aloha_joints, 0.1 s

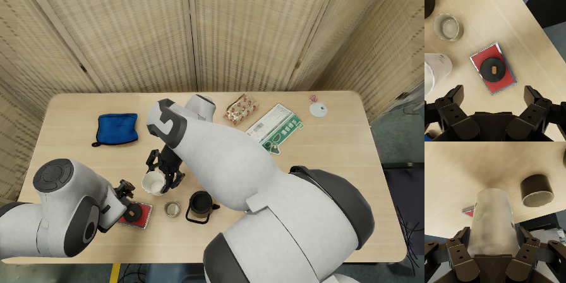R joints 38 33 -11 -107 57 107 -6, 414 159 110, -55 54 -64, -71 -71 0, 65. L joints -8 -23 11 -167 8 144 84, 332 260 152, 0 0 -100, -73 69 0, 85. Camera 189 -24 895, 43 -1 -90, -5 -100 -1
[-0.140, -0.408, 0.198, -2.914, 0.136, 2.510, 1.473, 1.00, 0.666, 0.582, -0.189, -1.870, 0.987, 1.868, -0.107, 0.77]

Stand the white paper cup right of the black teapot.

[-0.140, -0.408, 0.198, -2.914, 0.136, 2.510, 1.473, 1.00, 0.666, 0.593, -0.188, -1.861, 0.988, 1.867, -0.109, 0.77]
